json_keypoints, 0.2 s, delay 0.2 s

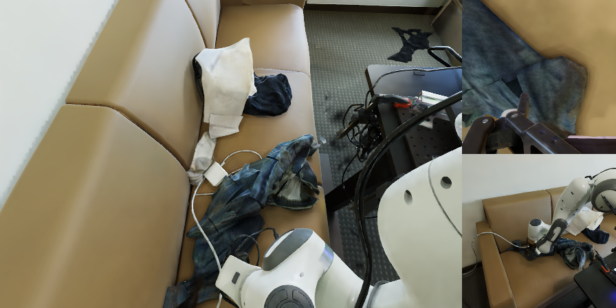R 535 361 103, 13 -1 -99, -33 94 -5, 89. Camera 568 312 789, 5 -44 -89, -100 -9 -1
{"arm": {"points": [519.7, 362.0, 222.3, 553.2, 309.3, 106.2, 516.9, 412.0, 100.4]}}

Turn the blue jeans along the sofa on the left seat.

{"arm": {"points": [531.1, 358.2, 202.0, 567.8, 307.1, 86.1, 527.5, 408.5, 80.1]}}
